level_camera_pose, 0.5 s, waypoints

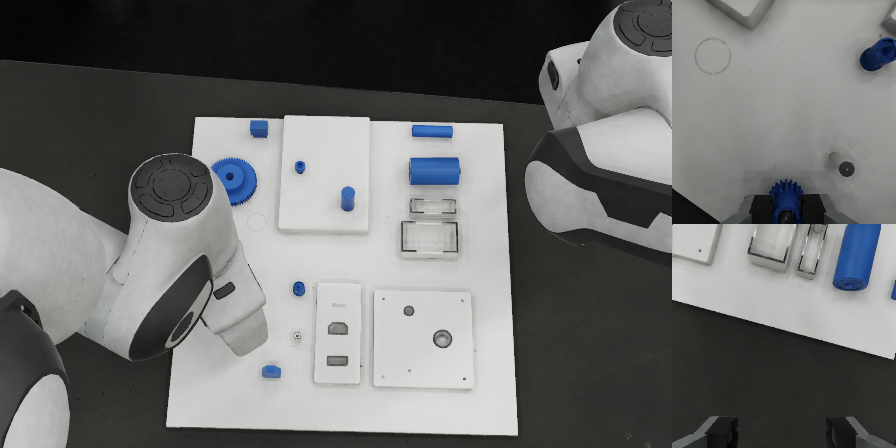R 263 924 440, 0 100 -1, -23 0 97, 49. L -142 992 332, -1 100 2, 55 2 -83, 15. Camera 1021, 0 92 38, 100 0 0
R566731360500600499477500597049 L464748333499600502555502417015

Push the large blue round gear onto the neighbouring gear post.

R566731360500600499477501597050 L465742334499600502555502416030
